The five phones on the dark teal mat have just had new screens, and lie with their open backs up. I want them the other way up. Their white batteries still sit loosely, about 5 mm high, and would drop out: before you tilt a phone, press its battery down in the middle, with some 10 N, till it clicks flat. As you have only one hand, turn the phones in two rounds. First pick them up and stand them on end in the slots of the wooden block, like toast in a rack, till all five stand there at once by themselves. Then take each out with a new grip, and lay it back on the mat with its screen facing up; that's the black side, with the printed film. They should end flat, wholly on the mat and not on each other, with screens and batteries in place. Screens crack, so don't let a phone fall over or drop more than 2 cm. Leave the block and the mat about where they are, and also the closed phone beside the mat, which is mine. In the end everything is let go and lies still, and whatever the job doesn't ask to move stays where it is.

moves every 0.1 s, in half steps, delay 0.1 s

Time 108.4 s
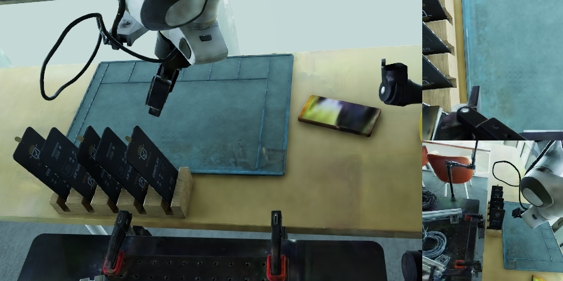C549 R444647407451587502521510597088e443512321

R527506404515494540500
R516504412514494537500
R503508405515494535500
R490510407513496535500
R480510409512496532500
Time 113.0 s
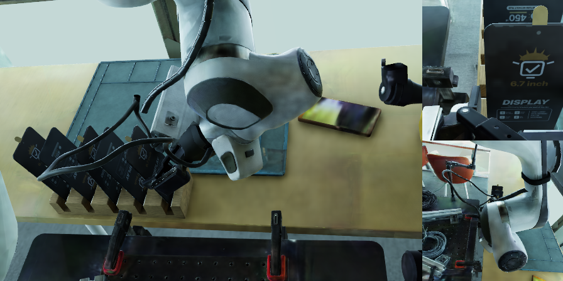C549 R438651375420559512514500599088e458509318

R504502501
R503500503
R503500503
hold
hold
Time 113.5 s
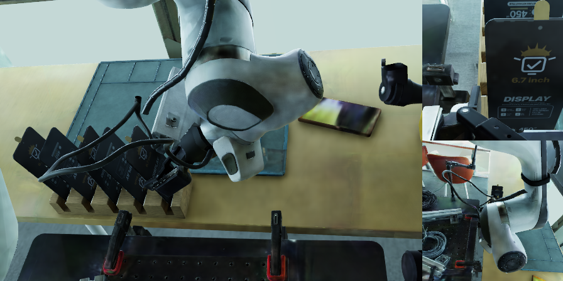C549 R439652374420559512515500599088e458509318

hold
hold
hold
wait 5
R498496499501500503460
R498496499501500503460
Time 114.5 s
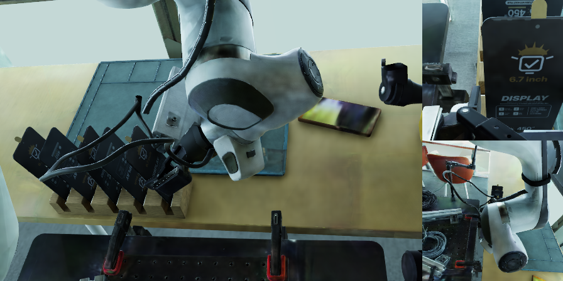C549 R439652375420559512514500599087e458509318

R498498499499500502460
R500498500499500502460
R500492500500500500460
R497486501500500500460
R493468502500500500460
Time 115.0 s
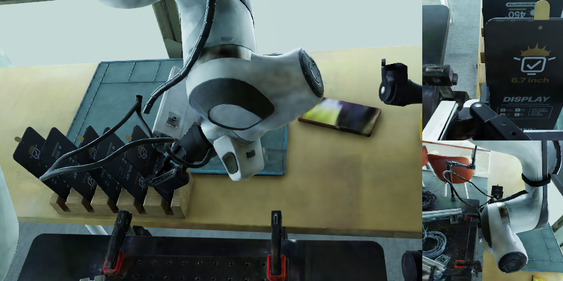C549 R439652375420559512514500599072e458509318

R489450502
R486434508499500491490
R488420510497500484490
R497424518493500467490
R512436524492500454490
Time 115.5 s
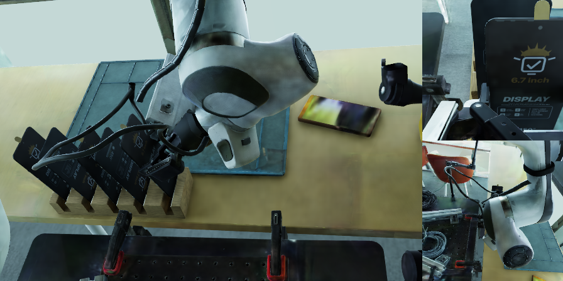C549 R438647378421561512515499599072e456506315

R528454540490500447490
R538470553491500445490
R538482546493502457490
R545494557493502461490
R553504565493502461490
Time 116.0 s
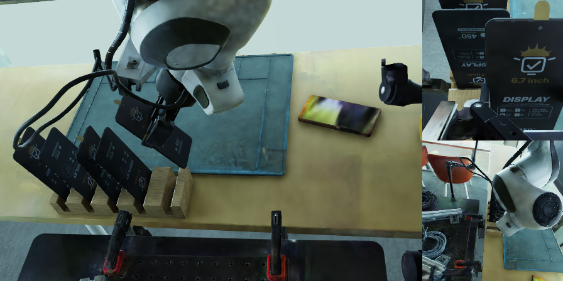C549 R441641387441580509514500599072e450501308

R559512576494502459490
R560520586494502459490
R557528592493500461490
R559532594493500461490
R550528576495500468490
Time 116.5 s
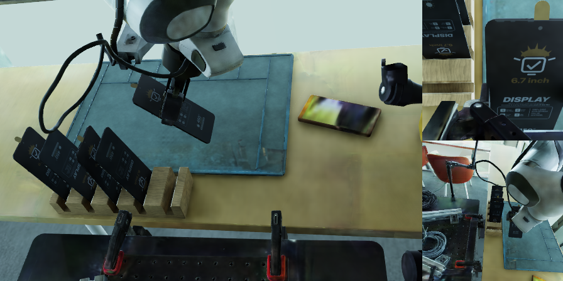C549 R450643400459591506514500599072e447504313

R550530578497502469490
R551530581497502469490
R556532589496502464490
R548526578497500469490
R547530580497500469490
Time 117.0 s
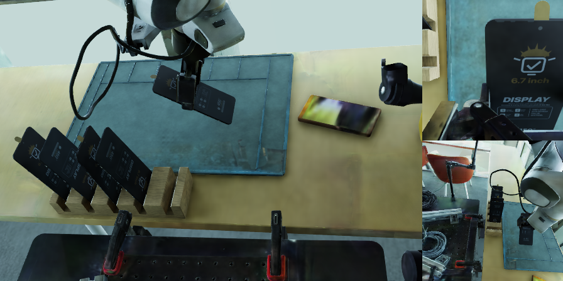C549 R458648412475597503515501599072e443512322

R550534583497500467490
R556536589496500464490
R546530577499500470490
R545536579497500469490
R545540579496500466490
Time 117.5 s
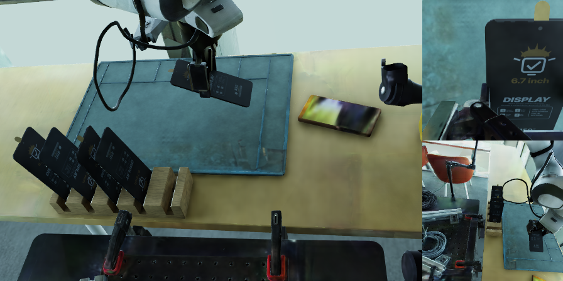C549 R465654424491600501515500599072e439523330

R552544583495502462490
R541534567495502468490
R541540567496500466490
R540542564494500464490
R542542565495500462490
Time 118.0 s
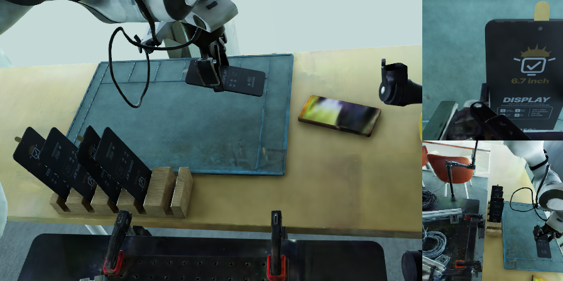C549 R471662435509600498515500599072e435537337

R532530551496500471490
R529530543497500473490
R527526536498500476490
R527522531498502478490
R526520529497502480490
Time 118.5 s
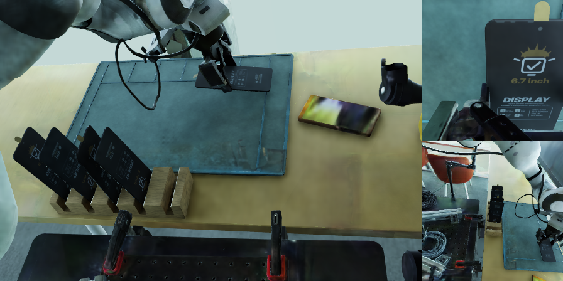C549 R475669441524597496515500599072e432551341

R521514525498502482490
R519510522499500487490
R517508517500500489490
R518508515500500489490
R517506513500502489490
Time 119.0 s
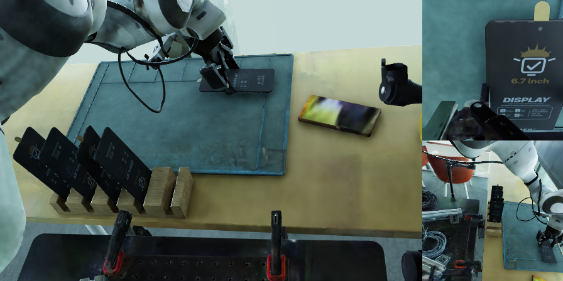C549 R476674443530595495515501599072e431558342

R517504511501502492490
R515504510500502494490
R516498508
R516498508
R516496508
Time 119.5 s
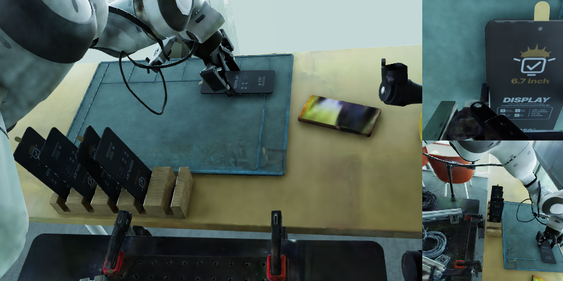C549 R476676444532595494515501599072e431561343

R516496508
R515496506
R515496506
R513496505
R509496505
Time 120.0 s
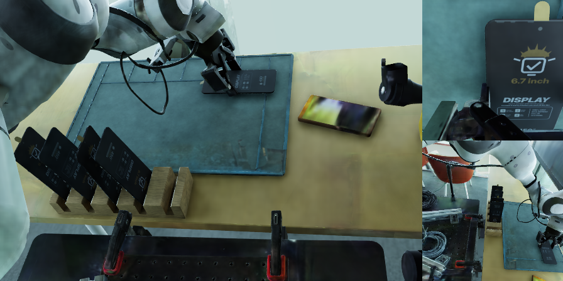C549 R477676444533594494515500599072e432561343

R505498504
hold
R496500500
R494502500
R494502498
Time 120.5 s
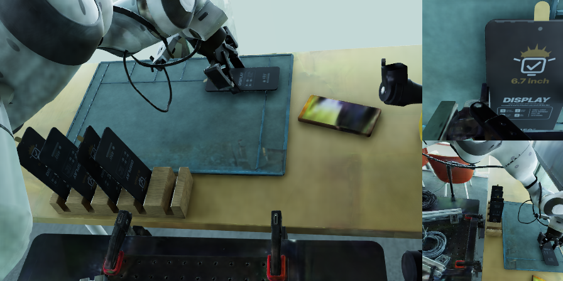C549 R478675445534594495516500599072e433562343

R496502499
hold
hold
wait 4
R498498499500498500517
R498498499500498500517
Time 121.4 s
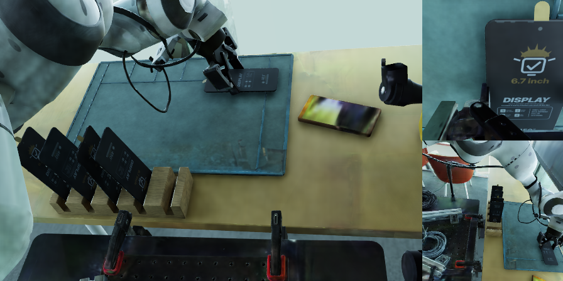C549 R478675445534594494516500599072e433562343

R498492499500500500517
R498486499502500501509
R496472494501500509500
R496460488503500516500
R488448470503500531500
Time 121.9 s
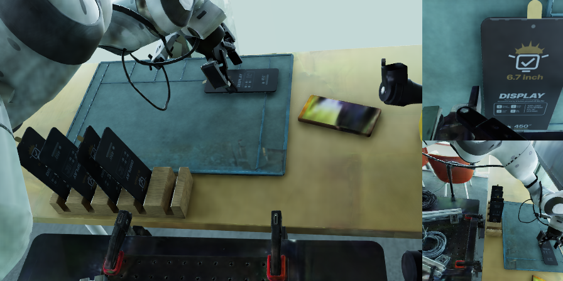C549 R478674446534594495516499599089e433560343

R478442451505498544500
R464442431506498553500
R452444412508496559500
R452458416508496548500
R446464405507496545500
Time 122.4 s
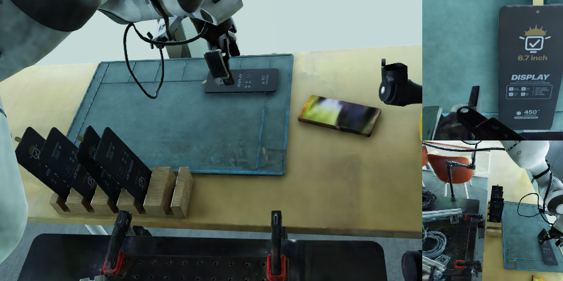C549 R476664441512599498516500599089e438545341

R442470397508498541500
R440474392508498541500
R442474387508500541500
R445472385509500540500
R445470384509500540500
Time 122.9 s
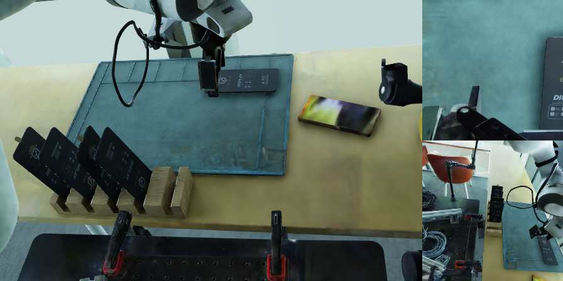C549 R467659428487599500515502599089e443529334

R459476404508500531500
R459478404508502529500
R455480402510502529500
R450484394510502531500
R461486409509502527500
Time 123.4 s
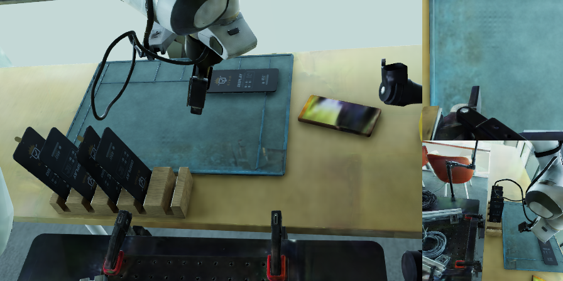C549 R458655414467594502514502599089e448517327

R462486407507504526500
R458486405508504529500
R449486396507504533500
R459488410507504528500
R457488409506504530500
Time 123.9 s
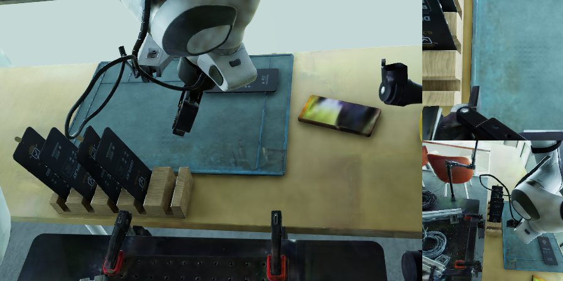C549 R450653400451587505513501599089e452511321

R453486410507504533500
R448488406508504535500
R445490407509504538500
R447492414508506537500
R453494427507506533500
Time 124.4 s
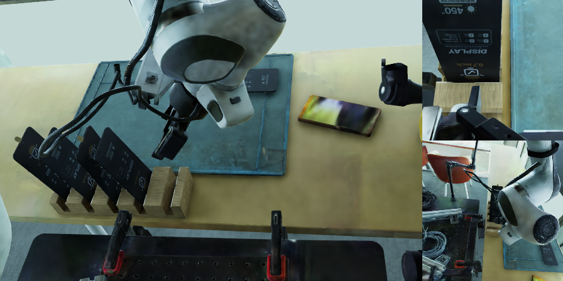C549 R441651387434575507512501599089e455507317

R465496444506506524500
R469500457506508519500
R471500464504508517500
R473502469505508515500
R479506471504508512500
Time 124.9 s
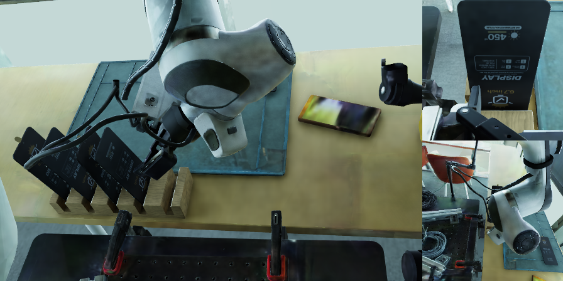C549 R434650380424564508511501599089e458507316

R482508474503508510500
R488510476502508507500
R489512479502508507500
R488514481502508505500
R487516482502508505500
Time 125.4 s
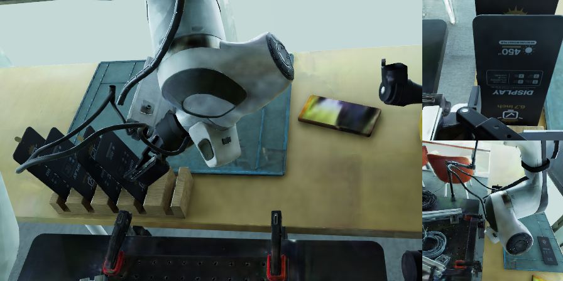C549 R430649378420560509511500599089e458507316

R491516484501508503500
R497518486501508503500
R501516485500508500500
R505518487500508500500
R505516487500508500500e508504501
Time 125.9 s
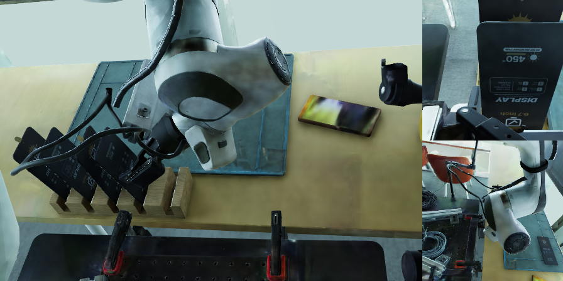C549 R428649377419558509511500599089e458507316

R505516487500508500500
R505516487500506500500
R505516491
R503510497
R501506503
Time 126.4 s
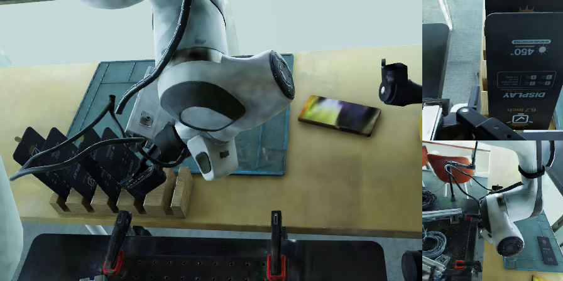C549 R429651375419557511514500599089e459508316

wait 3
R501498503
R501498503
R501498503
R501498503
hold
hold
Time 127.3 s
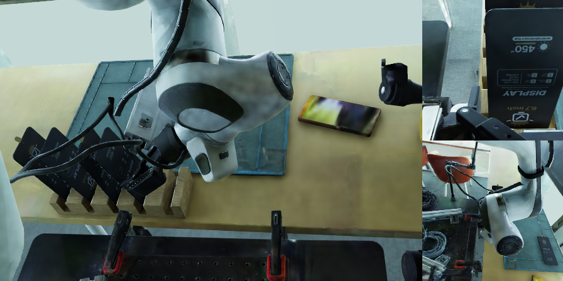C549 R429651375419558512514500599089e459508317

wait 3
R494500500
R489502502
R482504502499500497500
R479504505
R480506503
R484504503
R491504501
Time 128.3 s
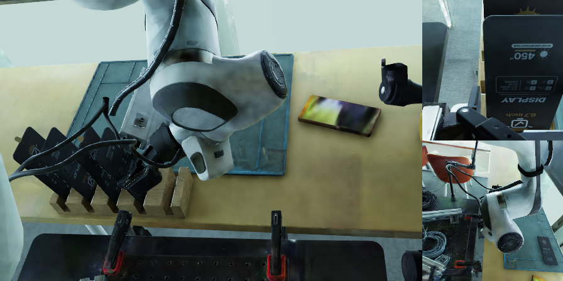C549 R427651376420558511514499599089e459508317

R496504500
R496502500
R496502500
R496502500
R496502499
hold
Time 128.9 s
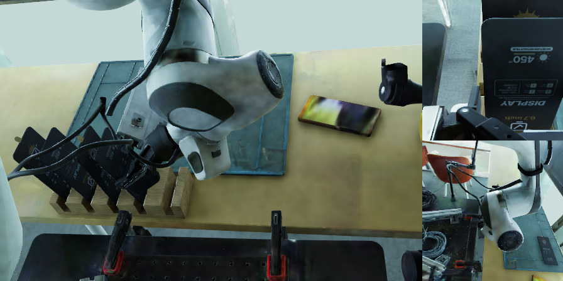C549 R426652376420559512514499599089e458508317

hold
hold
hold
hold
R501500498500500500460
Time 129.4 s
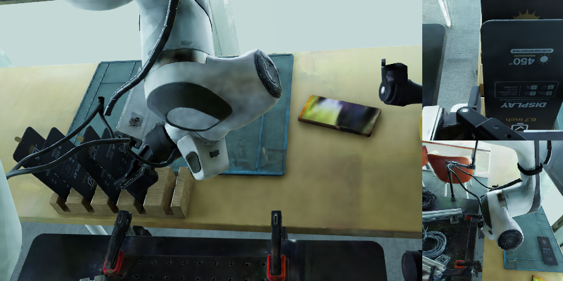C549 R425652376420559511514500599089e458508317

R501500498500500500460
R501500498500500500460
R503500499500500500460
R500494500500500500460
R498488499500500500460
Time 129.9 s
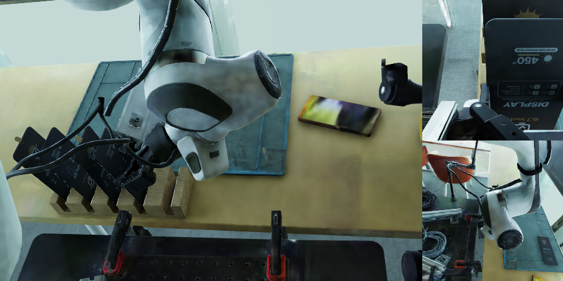C549 R425652376420559511514500599072e458508317

R494470500501500498460
R489452502
R492432504499500491490
R497416507500500483490
R516416514497498469490
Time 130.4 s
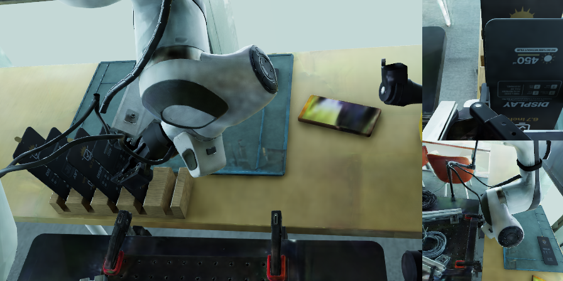C549 R425650377422561512515501599072e456506315

R533426514495496457490
R559448526494496449490
R573466538492498446490
R556480527495498462490
R557496536494498466490
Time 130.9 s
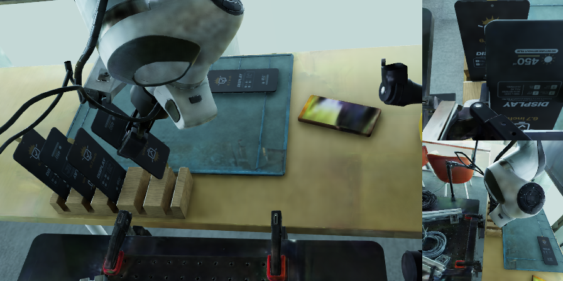C549 R432641383441580510516500599072e451498304

R562508545494496466490
R565512550494496466490
R567522561494496464490
R567532566492496463490
R570540569493496461490
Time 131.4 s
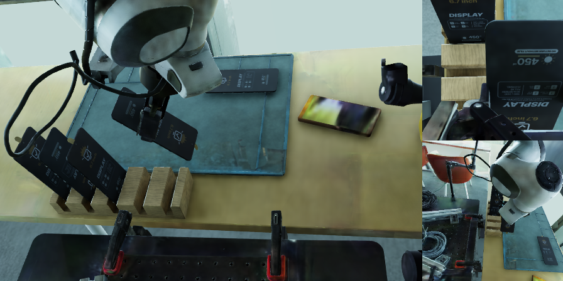C549 R443641390459591507516499599072e449499305

R571546573491498460490
R573552574491498460490
R574554577491496460490
R555544559493496472490
R555546559494496470490
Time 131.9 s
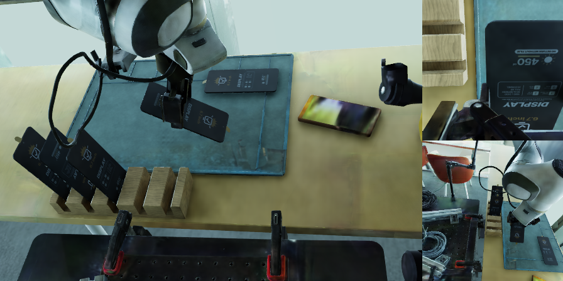C549 R454648400481598504517499599072e446505314

R560550561493496467490
R566554563492496463490
R568564568491496456490
R568572568490496453490
R560568563491496456490
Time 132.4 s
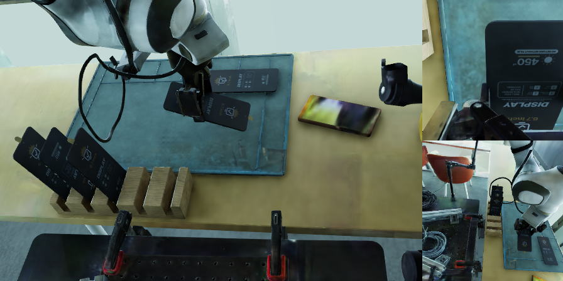C549 R463655409500600501517499599072e440514323

R552568556492496459490
R548564548493496461490
R547558541492496463490
R539544532493494472490
R535538526492494476490
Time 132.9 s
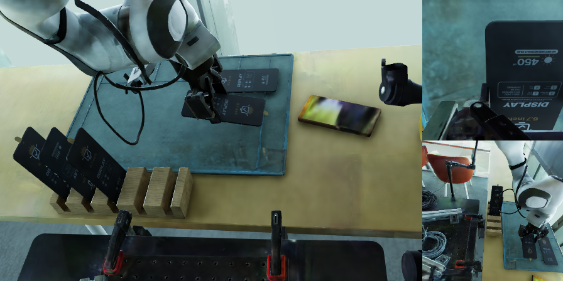C549 R469666416521598498517499598072e431527331

R531532520492496480490
R530528516492496482490
R526526510494496483490
R523522507493496485490
R522520504492496488490
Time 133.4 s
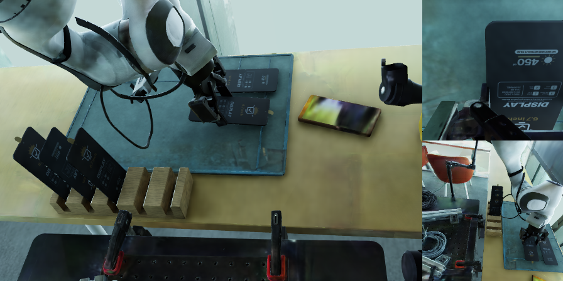C549 R471671419529596498517497599072e427534334

R519520505493496491490
R520516503493496491490
R521514501492496493490
R519512501492496493490
R519508501494496493490
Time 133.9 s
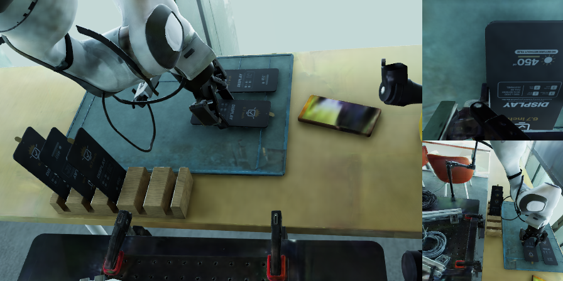C549 R471674420531595497517497599072e425537335

R519506501494498493490
R518504498494498493490
R518504498494496493490
R518504498493496495490
R515504499493498495490
